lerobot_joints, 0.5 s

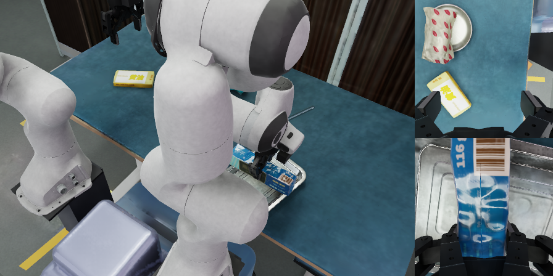R joints 1 -4 2 -171 0 167 49, 314 -236 45, 0 0 -100, -100 3 0, 38. L joints -1 -40 1 -153 1 112 45, 329 252 304, -1 1 -100, -100 1 1, 85. Camera -306 -473 909, 55 38 -75, 57 -82 0
{"right_j1.pos": 1.1, "right_j2.pos": -4.2, "right_j3.pos": 1.9, "right_j4.pos": -171.2, "right_j5.pos": 0.4, "right_j6.pos": 167.0, "right_j7.pos": 49.1, "right_grip.pos": 45, "left_j1.pos": -0.5, "left_j2.pos": -40.3, "left_j3.pos": 0.9, "left_j4.pos": -152.6, "left_j5.pos": 1.0, "left_j6.pos": 111.6, "left_j7.pos": 45.0, "left_grip.pos": 100}

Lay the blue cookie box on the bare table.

{"right_j1.pos": 1.5, "right_j2.pos": -10.6, "right_j3.pos": 2.1, "right_j4.pos": -171.7, "right_j5.pos": 1.5, "right_j6.pos": 161.3, "right_j7.pos": 48.8, "right_grip.pos": 0, "left_j1.pos": -0.5, "left_j2.pos": -40.3, "left_j3.pos": 0.9, "left_j4.pos": -152.6, "left_j5.pos": 1.0, "left_j6.pos": 111.6, "left_j7.pos": 45.0, "left_grip.pos": 100}
